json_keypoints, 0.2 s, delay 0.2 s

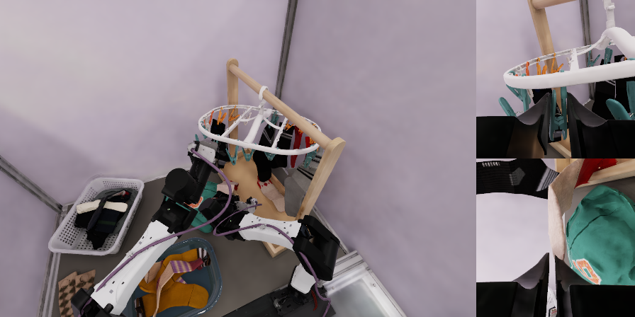R 406 -155 190, 82 -44 -36, -39 1 -92, 4. L 410 -156 468, 70 -64 32, -61 -77 -20, 17. Camera -59 -41 916, 63 -26 -73, -38 -92 0
{"right": {"points": [307.3, -101.9, 232.9, 410.5, -155.4, 201.0, 401.1, -155.1, 178.9]}, "left": {"points": [326.1, -78.8, 430.0, 398.8, -169.7, 464.5, 421.3, -141.3, 471.9]}}

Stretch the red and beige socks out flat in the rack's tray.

{"right": {"points": [283.3, -111.7, 223.3, 388.9, -157.4, 187.7, 380.7, -157.8, 169.5]}, "left": {"points": [326.1, -79.0, 430.2, 400.4, -167.9, 465.1, 419.8, -143.6, 471.5]}}
